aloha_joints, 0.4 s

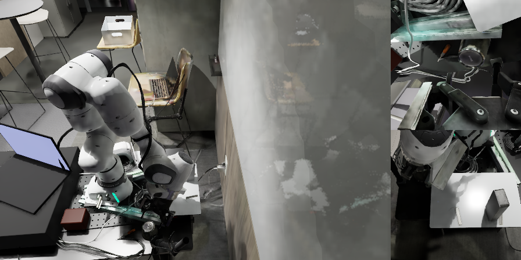R joints -4 -6 -25 -165 -45 132 125, 182 -202 109, -46 -29 -84, 83 -48 -29, 81. Camera 341 -699 1103, 4 73 -69, 100 -6 0
[-0.070, -0.108, -0.445, -2.876, -0.781, 2.301, 2.185, 0.91]

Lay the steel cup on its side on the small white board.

[-0.145, -0.029, -0.461, -2.968, -1.128, 2.543, 2.531, 0.90]
